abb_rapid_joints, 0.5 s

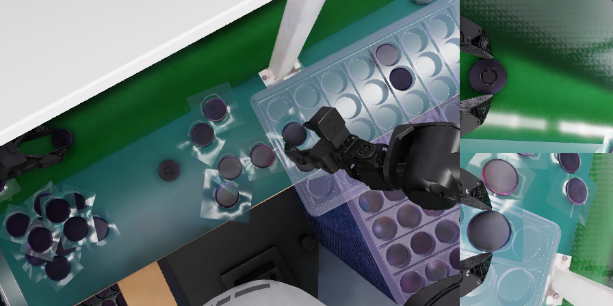R joints 53 -68 -6 -132 -63 26 -22, 254 -300 32, 49 16 -86, 31 -95 -1, 63. L joints -36 27 -23 -51 -18 5 -71, 540 239 15, 15 -56 -82, -96 -26 0, 54. Camera 247 -111 794, 6 -3 -100, -48 -88 -1
T_ROB_R: MoveAbsJ [53.3,-67.5,-5.7,-131.9,-62.7,26.4,-22.2], vmax, fine, tool0;
T_ROB_R: g_MoveTo 62.7;
T_ROB_L: MoveAbsJ [-36.2,27.1,-22.8,-51.0,-17.9,5.5,-70.9], vmax, fine, tool0;
T_ROB_L: g_MoveTo 53.8;

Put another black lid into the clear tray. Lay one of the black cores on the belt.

T_ROB_R: MoveAbsJ [41.5,-70.2,-0.8,-131.7,-72.5,36.2,-26.6], vmax, fine, tool0;
T_ROB_R: g_MoveTo 51.4;
T_ROB_L: MoveAbsJ [-36.2,27.0,-22.8,-50.9,-17.9,5.5,-70.8], vmax, fine, tool0;
T_ROB_L: g_MoveTo 42.7;
